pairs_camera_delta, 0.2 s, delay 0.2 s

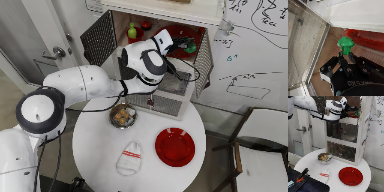R 206 -259 850, 83 -33 45, -55 -43 72, 28. Camera 1224, 0 -54 -84

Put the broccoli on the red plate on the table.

position x=-90 y=+40 z=-70 rotation rx=+4.2 ry=-15.3 rz=+17.6 grip=-28
